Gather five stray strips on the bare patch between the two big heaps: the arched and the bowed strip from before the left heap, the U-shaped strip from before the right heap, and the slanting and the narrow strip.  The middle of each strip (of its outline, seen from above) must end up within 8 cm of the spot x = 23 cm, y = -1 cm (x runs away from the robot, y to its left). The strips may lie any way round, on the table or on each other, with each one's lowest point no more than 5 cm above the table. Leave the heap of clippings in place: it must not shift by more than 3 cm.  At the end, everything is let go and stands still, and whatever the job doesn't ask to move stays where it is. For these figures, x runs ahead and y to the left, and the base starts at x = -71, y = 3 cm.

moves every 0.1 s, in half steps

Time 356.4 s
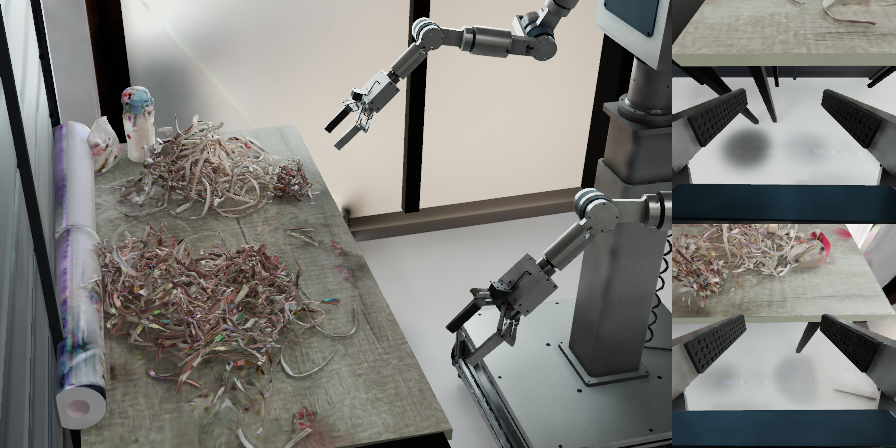C531 R498762791430570483476501597092e635712829 L558775599430569481475501597092e699714629 E500545

R525496479502502490460 L512490501502500492460
R547486460504502482460 L523478506506502485460
R567480436506502477460 L536468504508502475460
R581480427507504471460 L547462503509500469471
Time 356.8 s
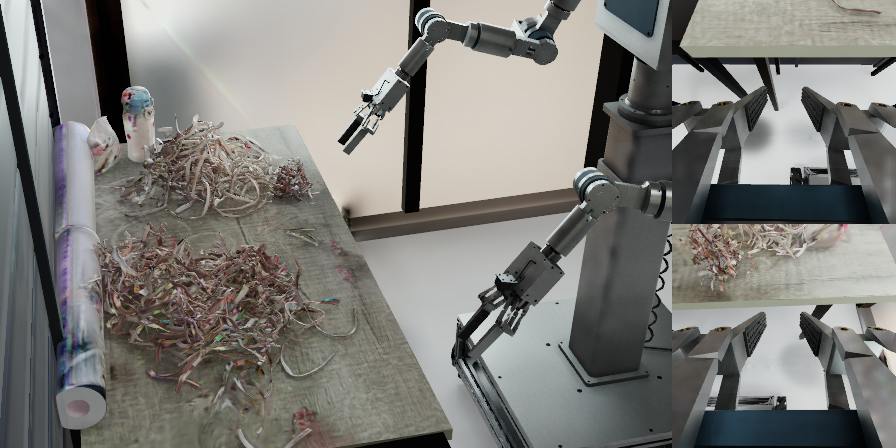C531 R511761782442580486479501598039e633711820 L566770598441579483474501597042e695713623 E500545

R585478421507502469477 L550458504509500469487
R585478419508502467491 L554460505508502467500
R585478419506504466500 L556460505508502467500
R585480419505504468500 L555460503510502467500
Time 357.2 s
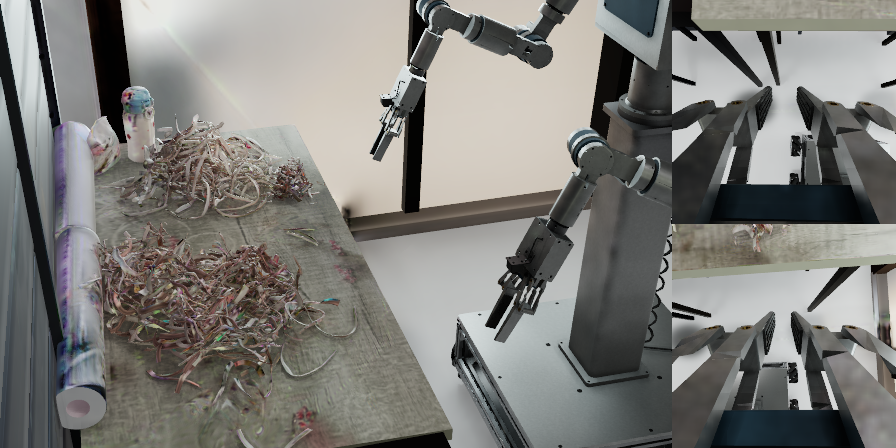C531 R530759764463593491482502598021e626707804 L579762598463592489474501597033e683710616 E500545

R587482420507504469500 L557464503510502465500
R586482422507504469500 L557464501510500467500
R585482419507502469500 L559468502510500467500
R585484419507502469500 L559472502510502467500
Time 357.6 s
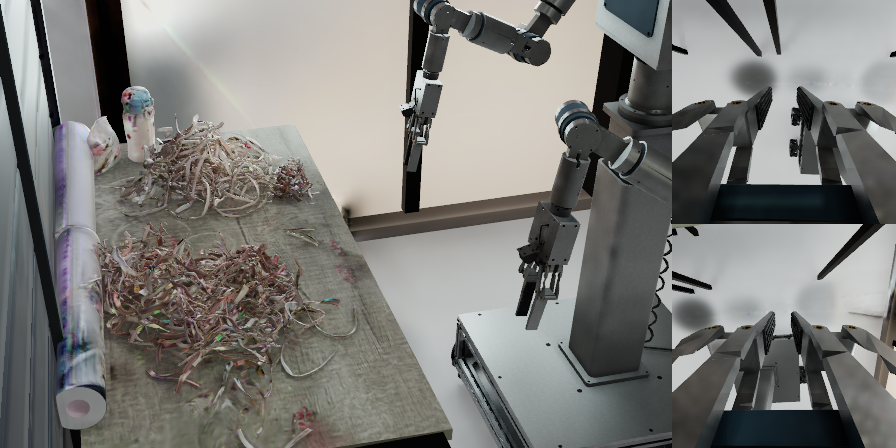C531 R550757747487599497484501599021e621699788 L592756598487599496474501597033e671704611 E500545

R574486431506502473500e465460459 L549476501508502473500
R563488441506502477500e465464473 L541482501507502479500
R529490472503502488500 L520490503503502488500e481492504
R501492494 L501496502e492500508
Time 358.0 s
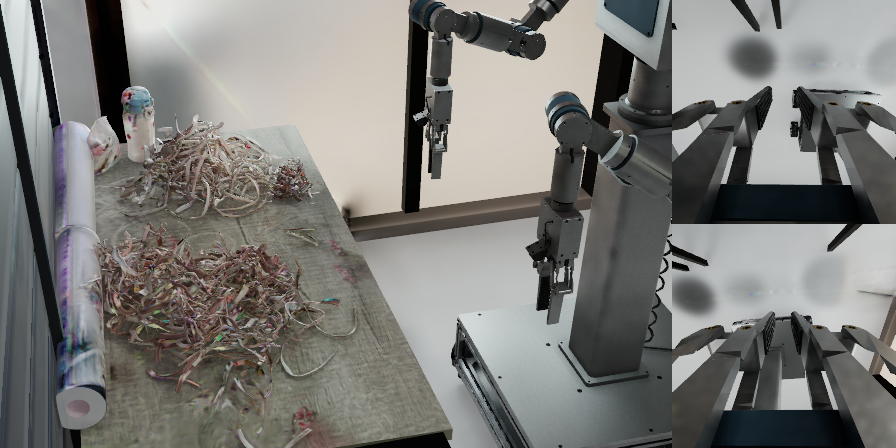C531 R561755737501600500485500599021e616693782 L600753598500600500474500597033e665701609 E500545

R495496503 L497500503
R495496503 L497500503
R493496504 L497500503
R495496505 L497500503
R498498501
hold
B505500501
B510499501
B515499501
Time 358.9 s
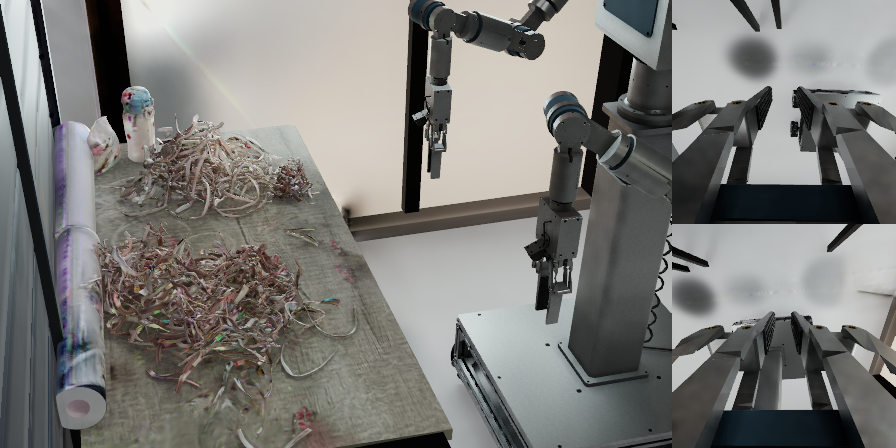C531 R560755737500600500486500599021e616693782 L599753598500600500475500597033e664701610 E500545

B518498501
B519497501
B519497501
B519497501
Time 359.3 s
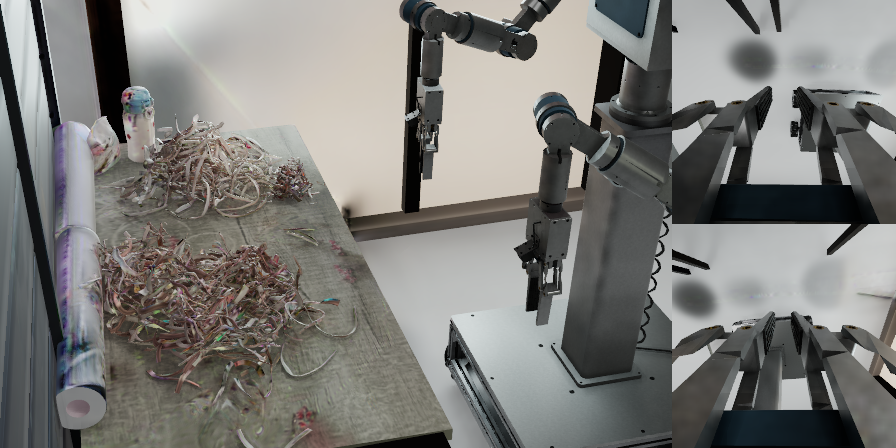C531 R555755736500600500486500599021e611693781 L594753597500600500474500597033e659701609 E500545

B519497501
B520496501
B520496502
B520496502
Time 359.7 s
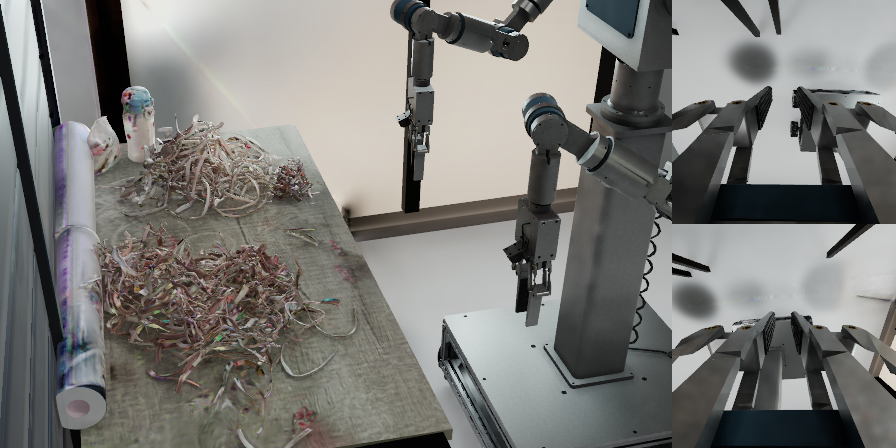C531 R550755735500600500485500599021e605693780 L589753596500600500474500597033e654701608 E500545

B520496501
B519497501
B519497501
B519497501
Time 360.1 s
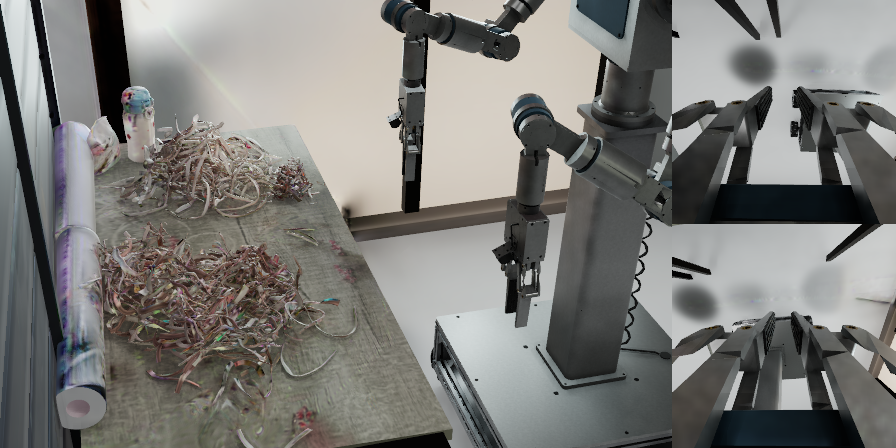C531 R545755734500600500485500599021e600693779 L584753595500600500474500597033e649701607 E500545

B519497501
B519496502
B519496502
B520496502
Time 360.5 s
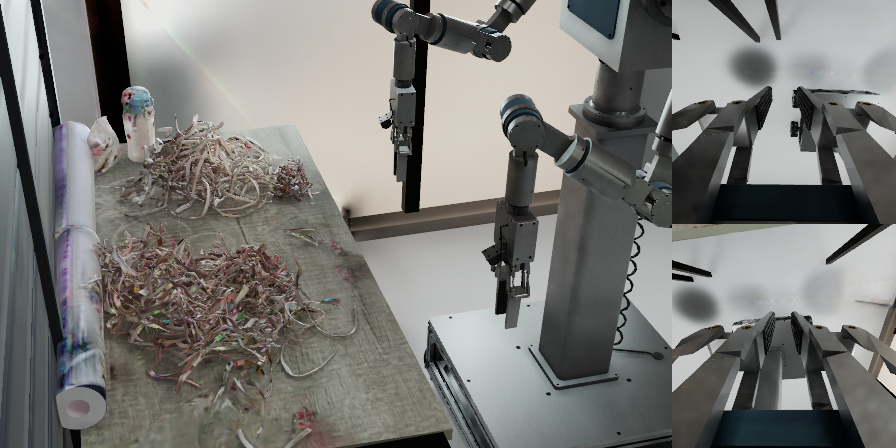C531 R540755733500600500485500599021e595693778 L580753595500600500474500597033e645701607 E500545

B520496501
B520497501
B520497501
B519497501
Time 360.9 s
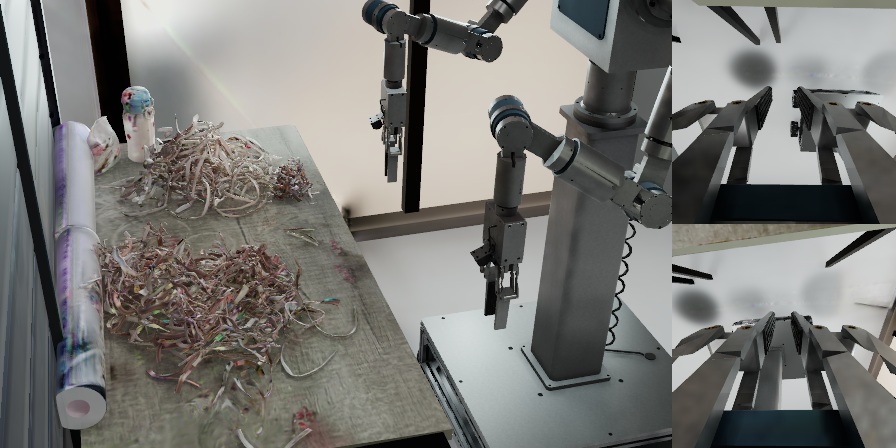C531 R535755733500600500485500599021e591693778 L575753594500600500474500596033e640701606 E500545

B519496501
B519496501
B519496501
B519497501
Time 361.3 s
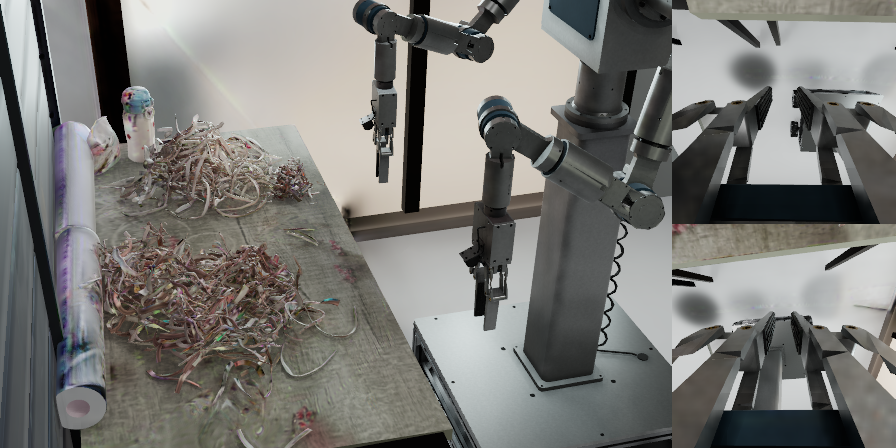C531 R530755732500600500485500599021e585693777 L570753593500600500474500596033e635701605 E500545

B520497502
B520497502
B520496502
B519496501
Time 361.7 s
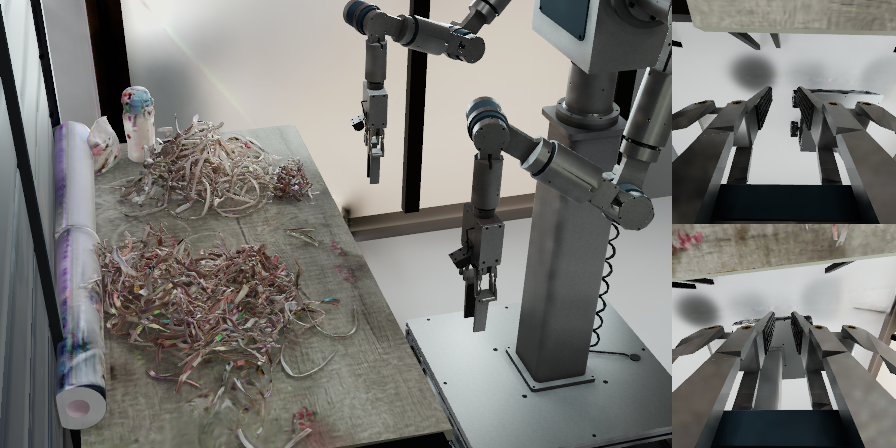C531 R525755731500600500484500599021e580693776 L565753592500600500473500596033e630701605 E500545

B519496501
B519497501
B519497501
B520497501
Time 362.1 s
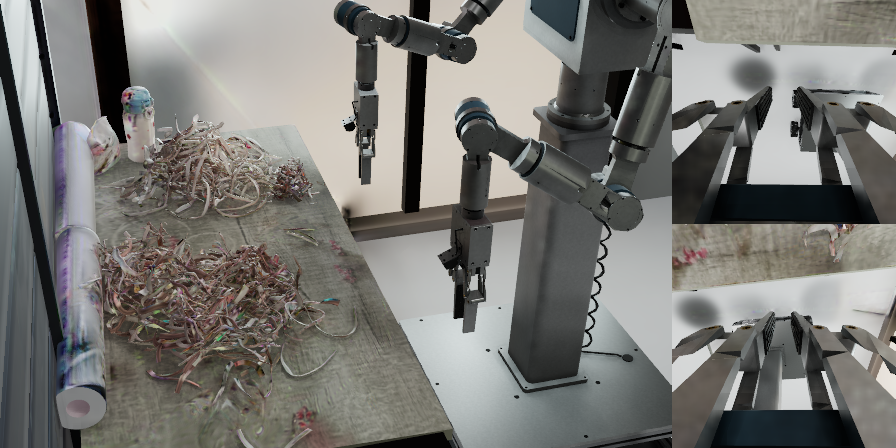C531 R520755730500600500484500599021e575693775 L561753591500600500473500596033e625701604 E500545

B520496501
B520496502
B519496501
B519496501
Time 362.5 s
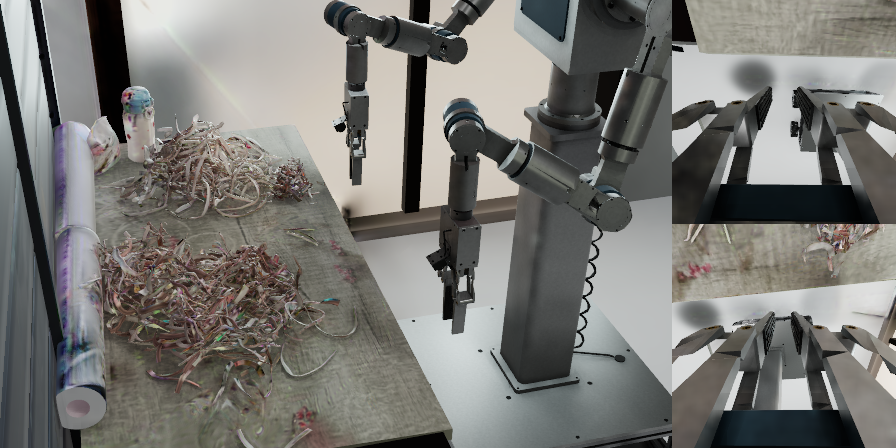C531 R514755729500600500484500599021e569693775 L556753591500600500473500596033e620701603 E500545

B519497501
B519497501
B519497501
B519497502
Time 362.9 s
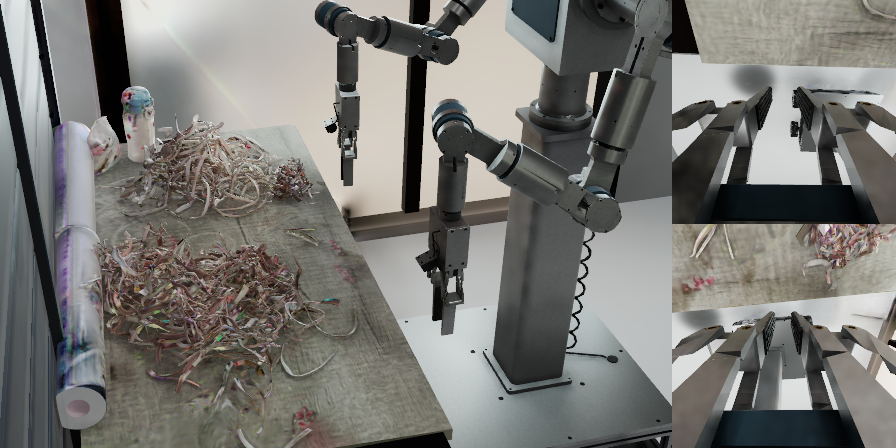C531 R509755728500600500484500599021e564693774 L551753590500600500473500596033e616701603 E500545

B520496502
B520496501
B520496501
B520496501
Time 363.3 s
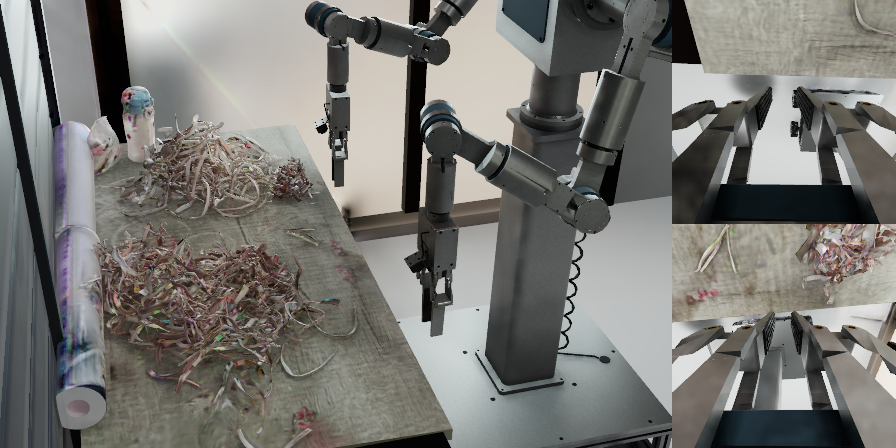C531 R504755727500600500484500599021e559693773 L546753589500600500473500596033e611701602 E500545

B519497501
B519497501
B519497501
B519496502
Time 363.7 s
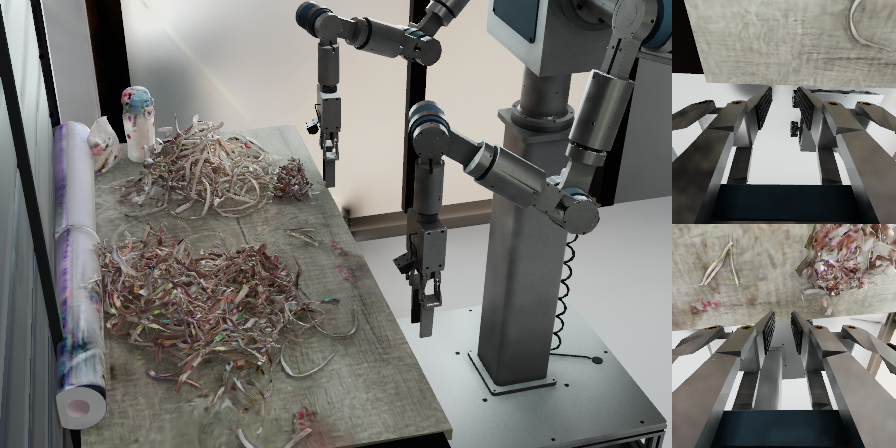C531 R499755726500600500484500599021e554693772 L541753588500600500472500596033e606701601 E500545

B519496502
B519496501
B519496501
B520497501
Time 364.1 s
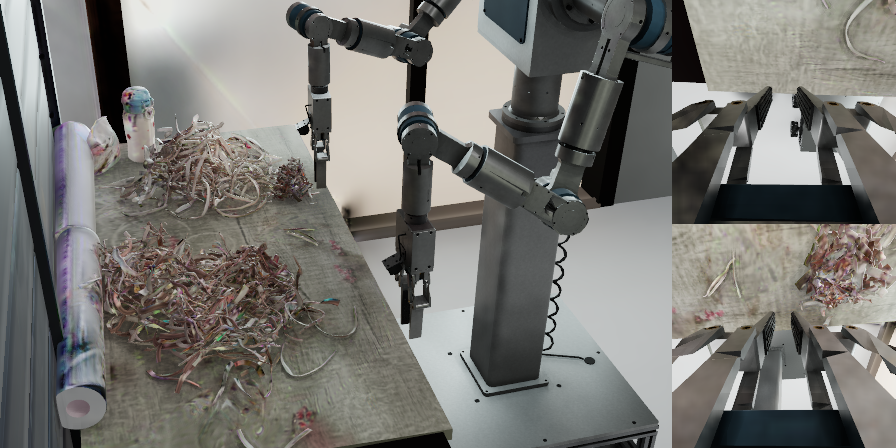C531 R494755725500600500483500599021e549693771 L537753587500600500472500596033e601701601 E500545

B520497501
B520497501
B520497502
B519496502
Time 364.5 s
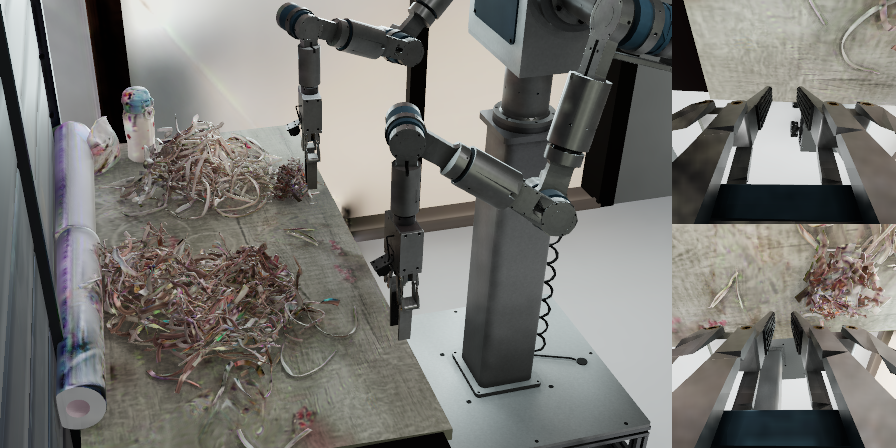C531 R489755724500600500483500599021e544693770 L532753586500600500472500596033e596701600 E500545

B519496501
B519496501
B519496501
B519497501
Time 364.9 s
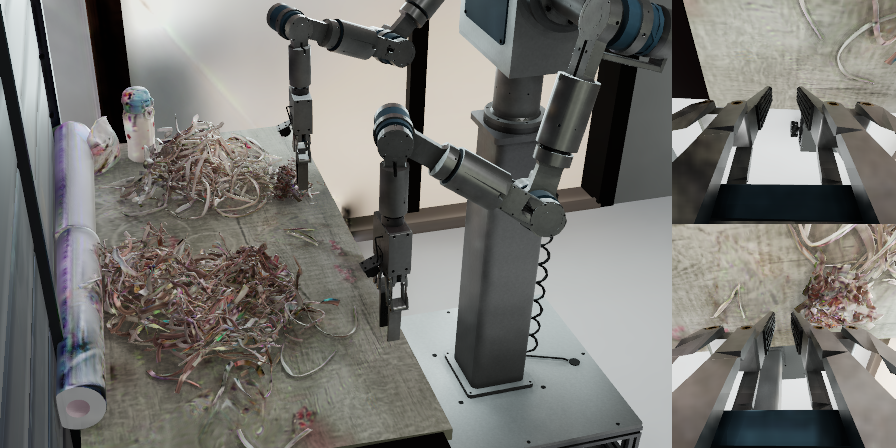C531 R484755723500600500483500599021e539693770 L527753586500600500472500596033e592701599 E500545

B519497501
B519497501
B520496501
B520496502
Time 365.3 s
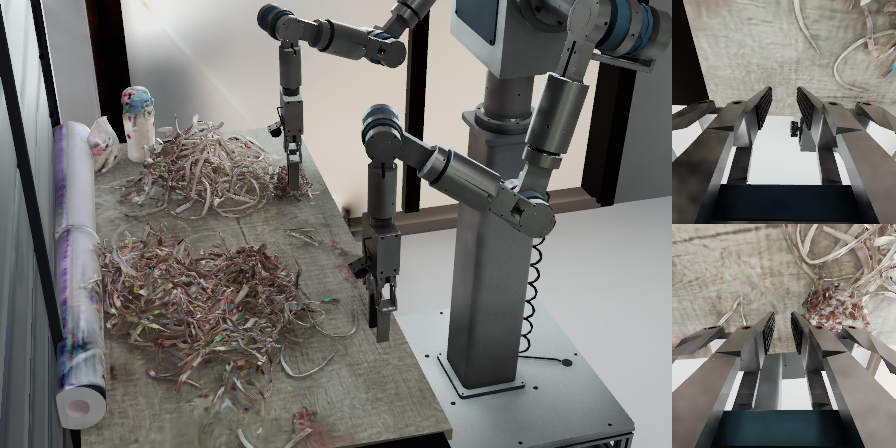C531 R479755722500600500483500599021e534693769 L522753585500600500472500596033e587701598 E500545

B520496502
B520497501
B519497501
B519497501
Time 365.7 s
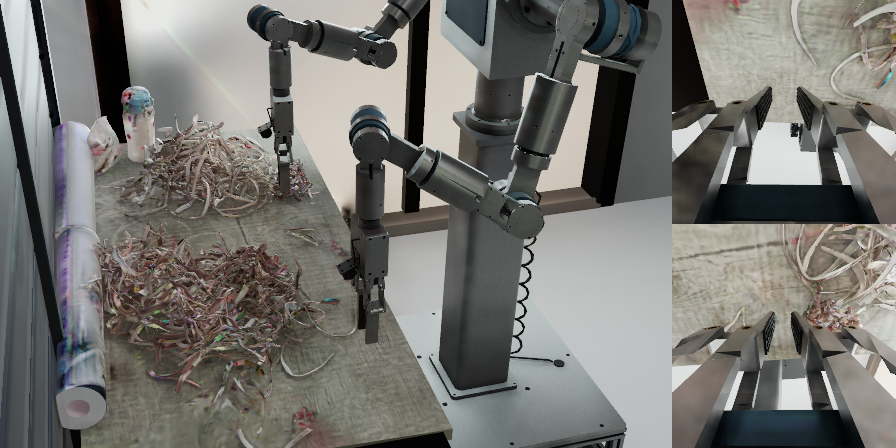C531 R474755721500600500483500598021e528693768 L518753584500600500471500596033e582701597 E500545

B519496501
B519496502
B519496501
B520496501
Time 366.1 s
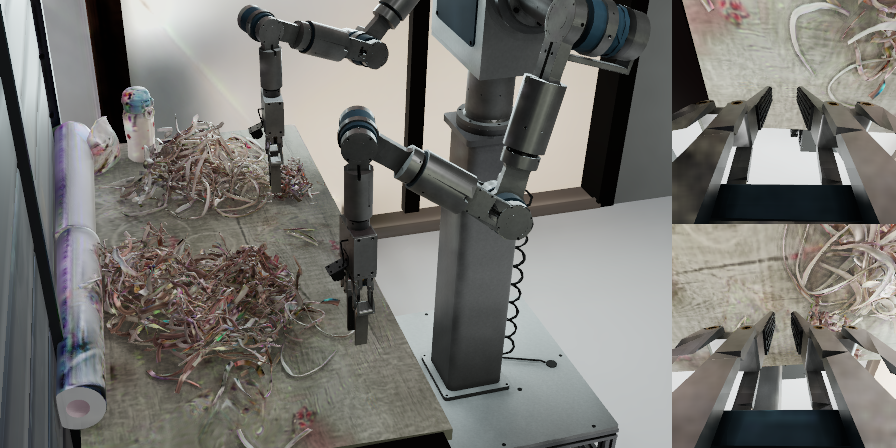C531 R469755720500600500482500598021e523693767 L513753583500600500471500596033e577701597 E500545

B520497501
B520497502
B519497502
B519496501
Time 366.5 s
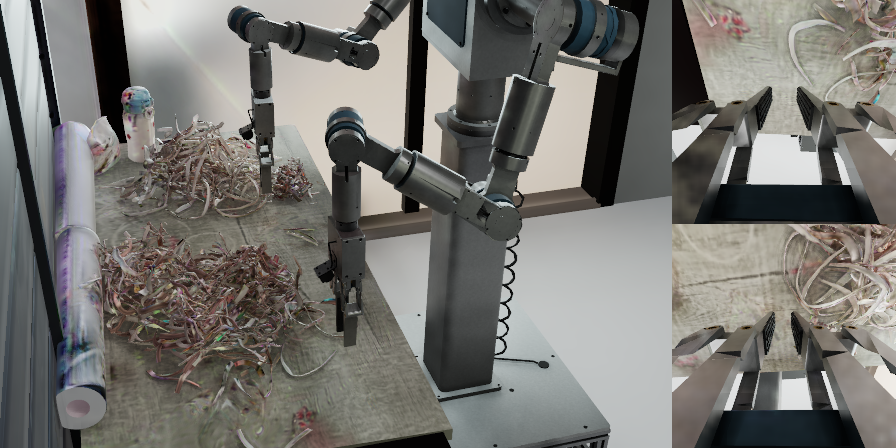C531 R464755719500600500482500598021e518693766 L508753582500600500471500596033e573701596 E500545

B519496501
B519496501
B519496501
B519497501
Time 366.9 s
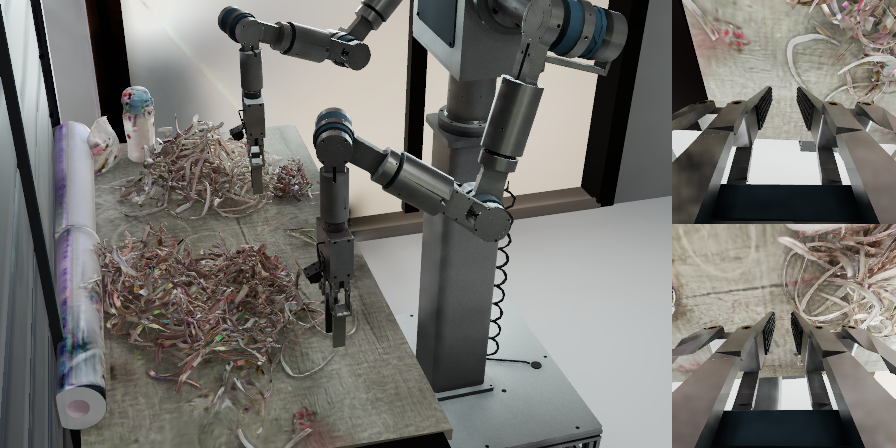C531 R459755718500600500482500598021e513693765 L503753581500600500471500596033e568701595 E500545

B519497501
B520497502
B520497502
B520496502
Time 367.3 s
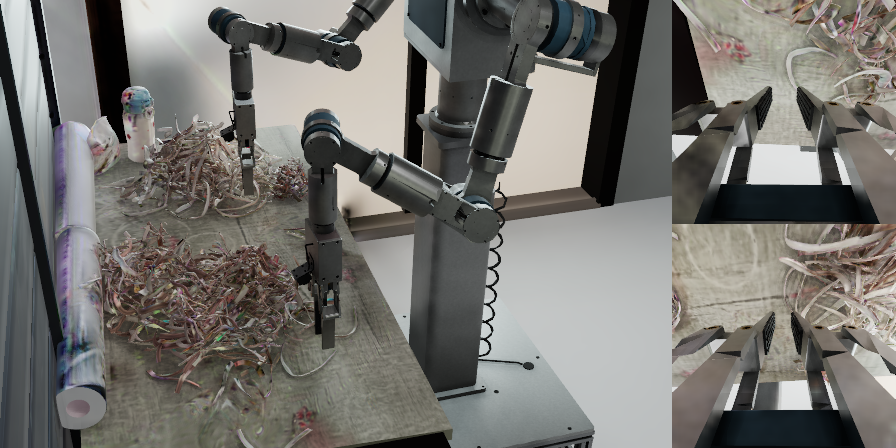C531 R454755717500600500482500598021e508693764 L499753580500600500471500596033e563701594 E500545

B520496501
B519496501
B519496501
B519497501
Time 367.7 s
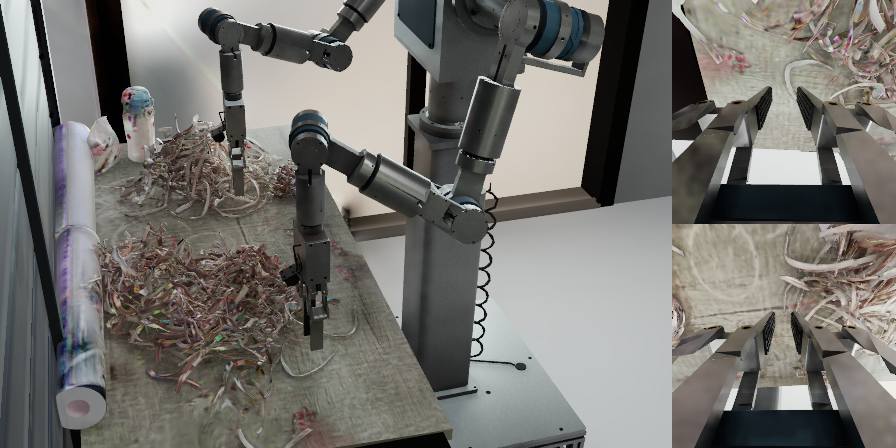C531 R449755716500600500482500598021e503693763 L494753579500600500470500596033e558701593 E500545

B519497501
B519497501
B514497501
B510497501
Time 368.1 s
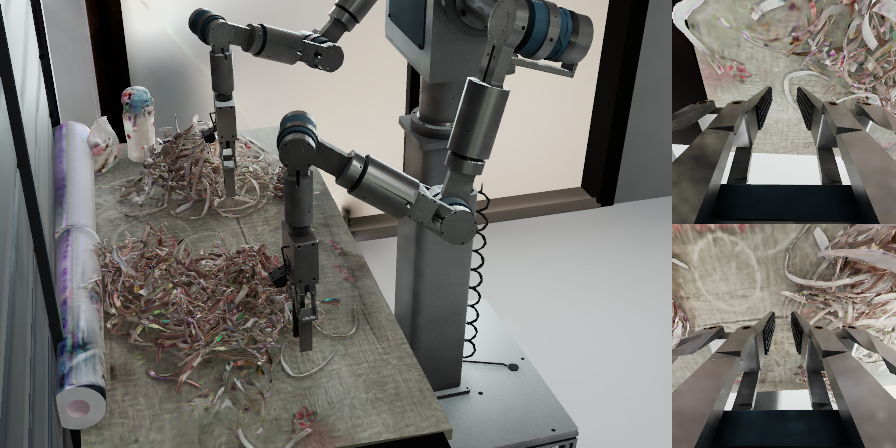C531 R444755715500600500481500598021e498693763 L489753578500600500470500595033e554701593 E500545

B505498501
hold
hold
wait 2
R505524504500506500500
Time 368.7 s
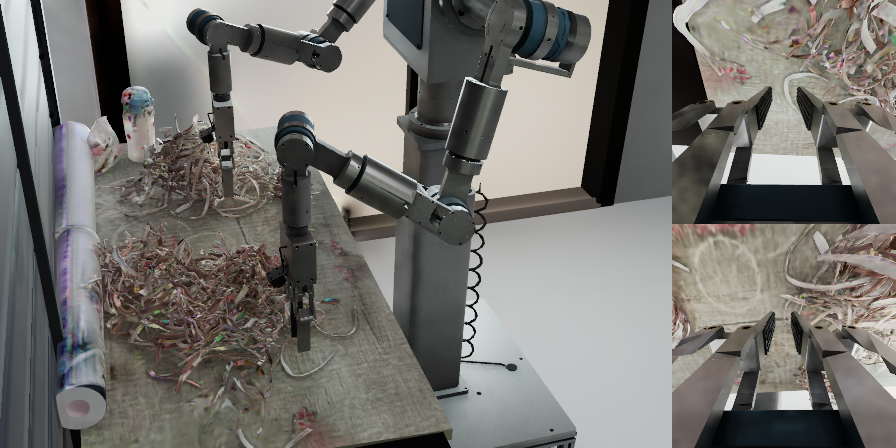C531 R444756715500600500482500598021e498694763 L489753578500600500470500595033e553701593 E500545

R510550507500512500500
R511562505500508500500
R505562504500504500500e503518526
R503550503e493512525
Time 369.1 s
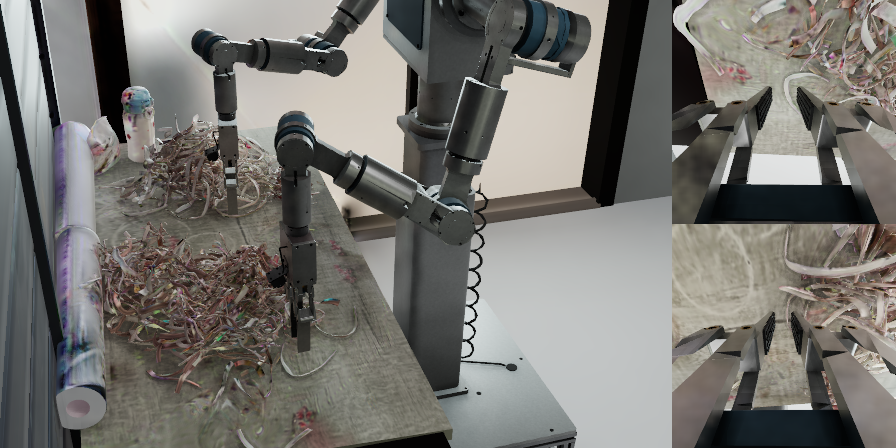C531 R446767715500600499487501599022e501697765 L489753578500600500470500595033e553701593 E500545

R499536504
R500522500
R500514500
R500506500e491500510
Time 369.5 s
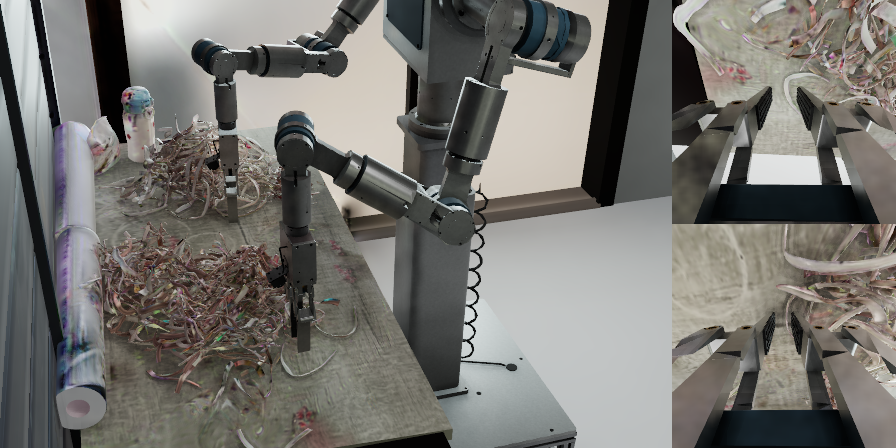C531 R446772715500600499487501599022e500698767 L489753578500600500470500595033e553701593 E500545

Re489500509
hold
hold
hold
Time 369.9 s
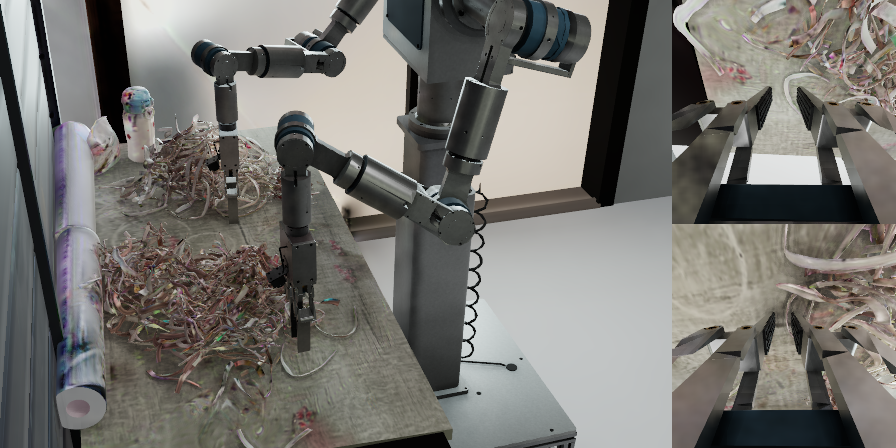C531 R446772715500600499487501599022e500698768 L489753578500600500470500595033e554702593 E500545

R500500500500500500479 L501530504500504500500
R500498500500500500479 L500562506500508500500
R500498500500500500490 L503574505500506500500
L503572503
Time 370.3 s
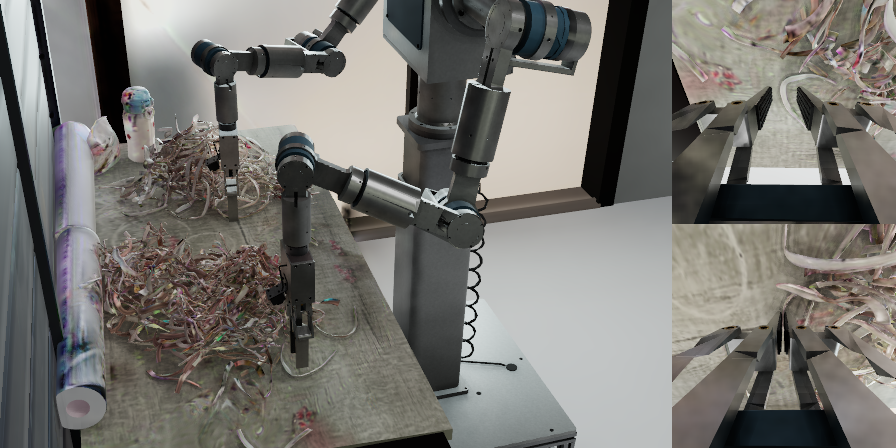C531 R446772715500600499487501599002e500698768 L488763579500600500474500597033e557703594 E500545

R503498484e485494502 L504556501
R506496471e483488493 L502540501
R509490453 L500524500
R514488435 L500514500
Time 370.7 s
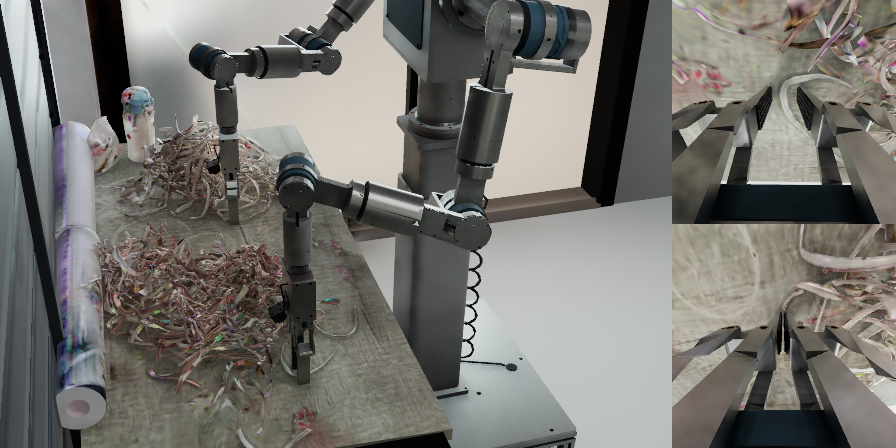C531 R447771709501600500488500599002e497695766 L488772579500600500474500597033e561705595 E500545

R514484429 L500506500
R512482431
R508466442e479468471
R504450451498500501498e476472481
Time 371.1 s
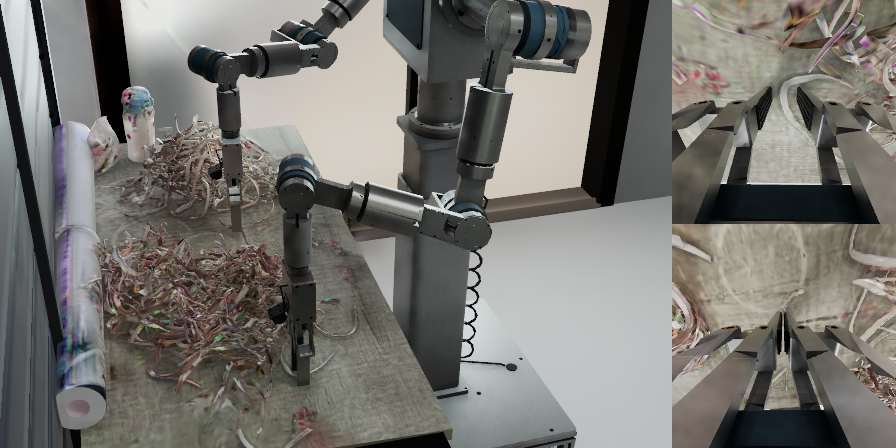C531 R449766695500600499488501599002e495689758 L489773579500600500474500597033e561705595 E500545

R499468475
R500492494
hold
hold
hold
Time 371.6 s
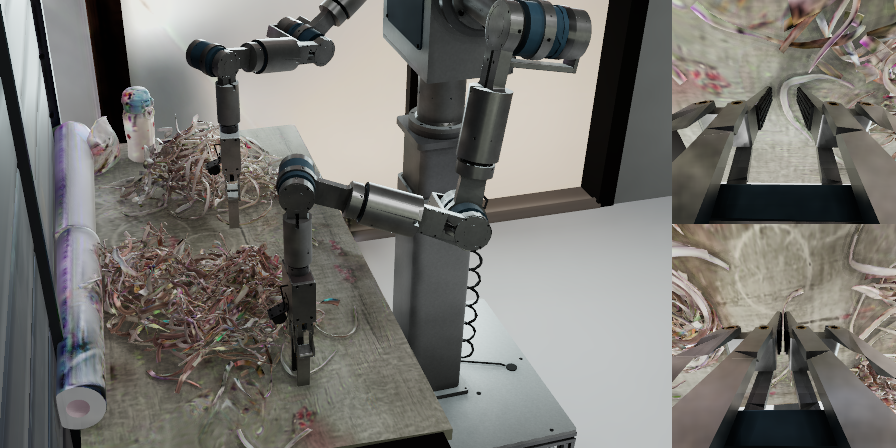C531 R449763693500600499488501599002e493687756 L489773579500600500474500597033e561705595 E500545

R481498494498522501498 L500500500500500500467
R463498489495544503498 L500498500500500500467
R453498484493554502498 L500498500500500500480
R449498483493560502498 L500500500500500500488
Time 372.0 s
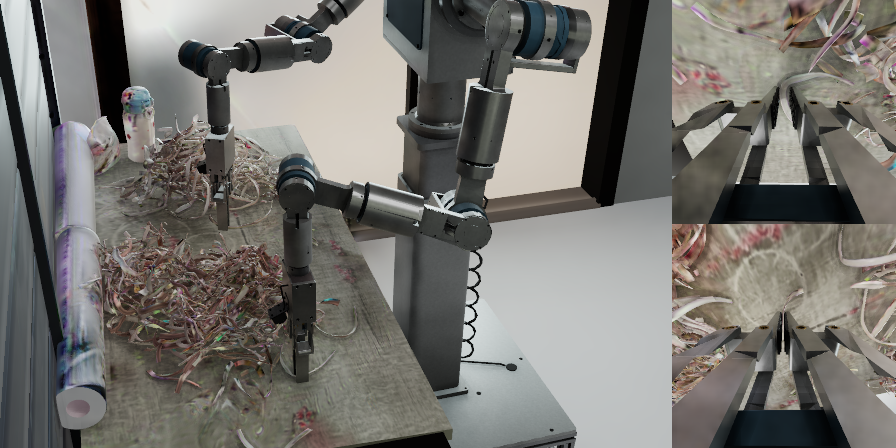C531 R442764691498600496522504597002e492684755 L489772579500600500474500597013e561705595 E500545

R456506485493550504498 L512494495500500500488
R466516488493538504498 L521488492502500501488
R481524494498522501498e488496507 L532474490
R492528498500508500498e488496507 L536460492
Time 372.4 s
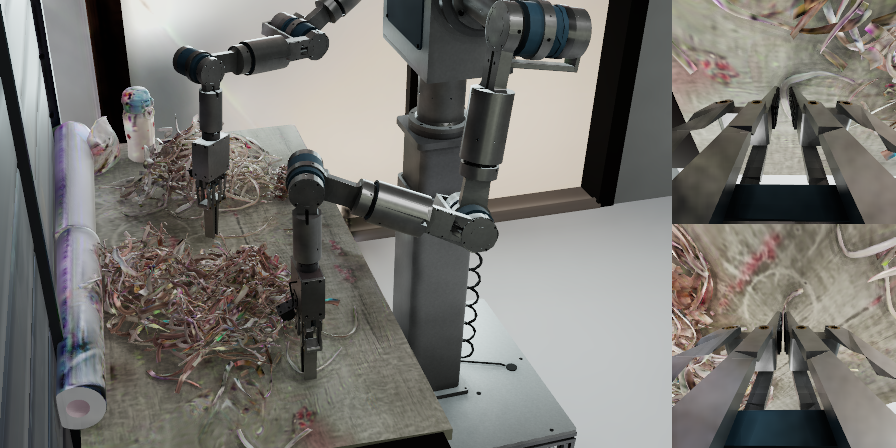C531 R437767688495600493544509589002e490683755 L493768577500600500474500597013e563705594 E500545

R494516498 L530452496
R498504501 L523448498
L511470499
L502492499
